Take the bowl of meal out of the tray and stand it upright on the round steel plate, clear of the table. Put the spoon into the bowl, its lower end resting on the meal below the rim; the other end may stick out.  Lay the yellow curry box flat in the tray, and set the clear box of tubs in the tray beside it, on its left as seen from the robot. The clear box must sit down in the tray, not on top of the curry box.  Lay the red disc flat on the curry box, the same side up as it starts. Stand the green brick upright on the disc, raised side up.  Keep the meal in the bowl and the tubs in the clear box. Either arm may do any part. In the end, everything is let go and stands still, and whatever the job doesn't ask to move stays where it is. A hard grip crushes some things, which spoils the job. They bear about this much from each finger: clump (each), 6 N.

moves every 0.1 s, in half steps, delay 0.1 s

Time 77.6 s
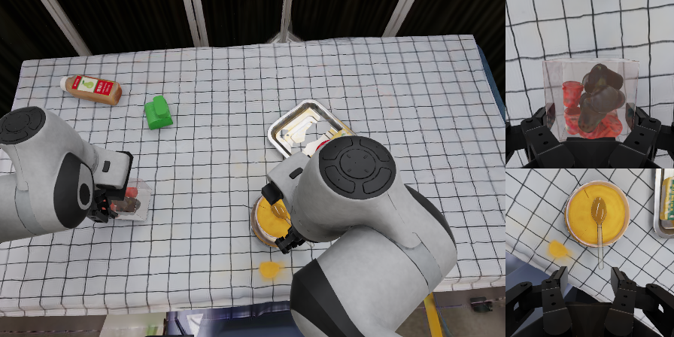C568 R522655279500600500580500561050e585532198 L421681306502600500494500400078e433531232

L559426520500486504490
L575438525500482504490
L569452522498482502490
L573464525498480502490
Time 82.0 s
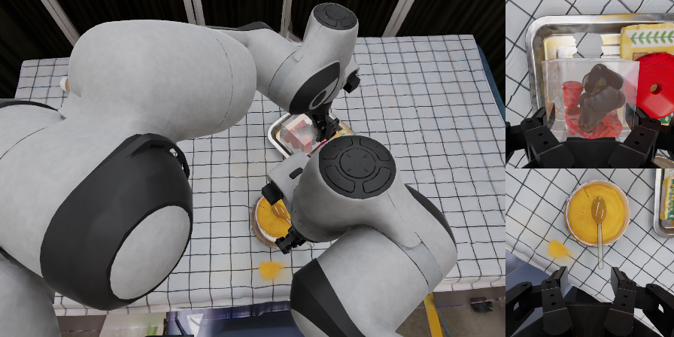C568 R522655279500600500580500561050e585532198 L533679349502600497565496424078e462561270

L486512525506494506490
L488508525506494506490
L491508523506496504490
L490510525508496504490
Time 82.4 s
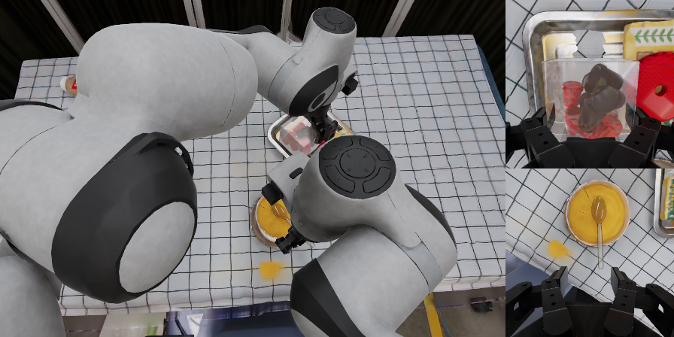C568 R522655279500600500580500561050e585532198 L532681349502600496565496424078e463563271

L490510525508496504490
L488506525508496504490
L489500523508496504490
L489500523506496504490
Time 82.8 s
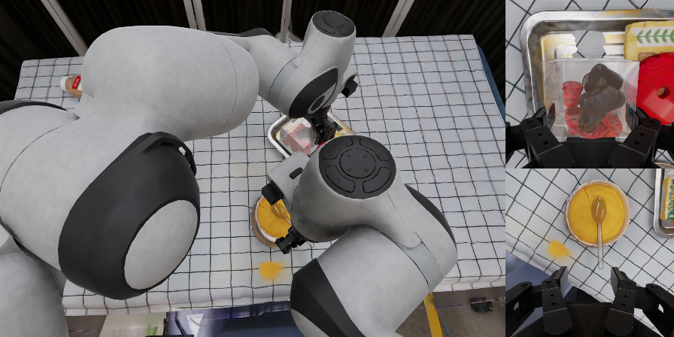C568 R522655279500600500580500561050e585532198 L533682349502600497565496424078e463563272

L489500523506496504490
L489500523506496504490
L491500519506496504490
L493498514
L498498508
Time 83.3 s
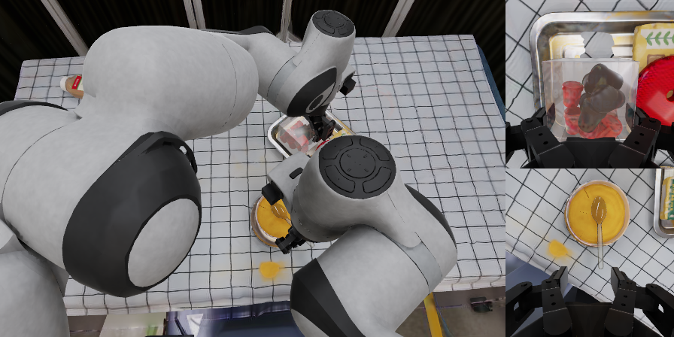C568 R522655279500600500580500561050e585532198 L531683352500600499566499425078e463564272

hold
hold
hold
hold
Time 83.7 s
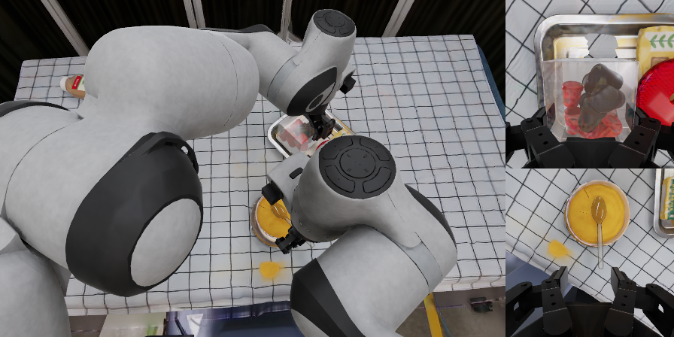C568 R522655279500600500580500561050e585532198 L531683352500600500567500425078e463564272

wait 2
R515498509500500500536 L500500498500500500514
R533496518500500500536 L500500498500500500507
R558492530500502500532 L500488498500500500507
R582490539502502498523 L498478498
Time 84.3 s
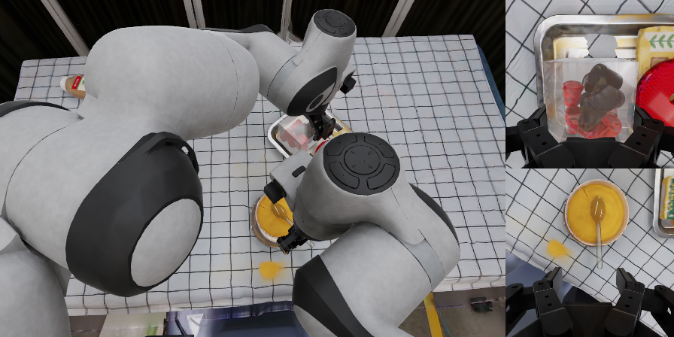C568 R524655280499600499580501561066e585532198 L531683352500600500567500425084e463564272

R584490539502500498515 L498474498
R590490536502500498506 L496468494
R594490532 L497462492
R594490530 L495460488
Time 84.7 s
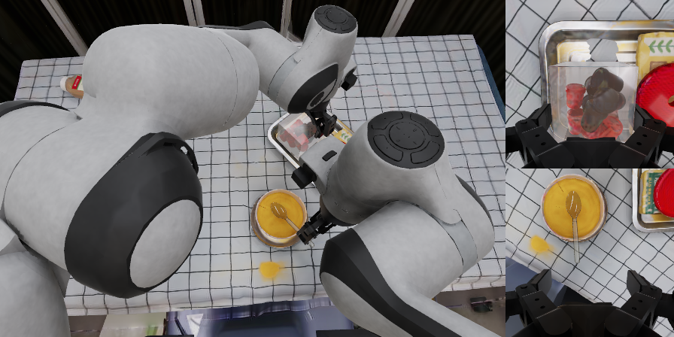C568 R535654285499600499580502560085e586533196 L532681354500600501567501425085e463564272

R601490526 L491452485496496502500
R603488520 L489446483494494502500
R597490516 L487446483494490500500
R597490512 L469444486494484500500
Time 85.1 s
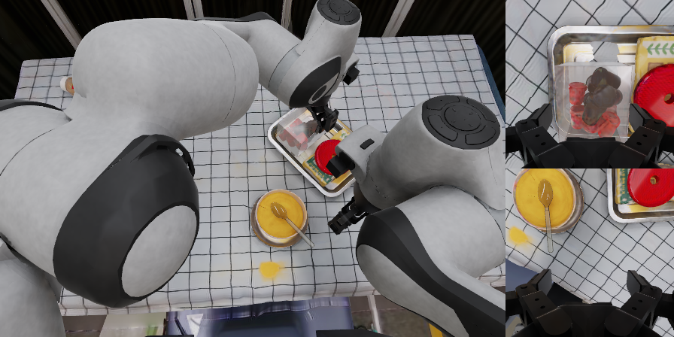C568 R549653289499600499580502560085e587534192 L531676355500600502568502426085e463561270

R600490508 L449444489494478500500
R600492504 L431448490492474500500
R598494500 L409458488492470500500
R596496496 L397468488492468500500
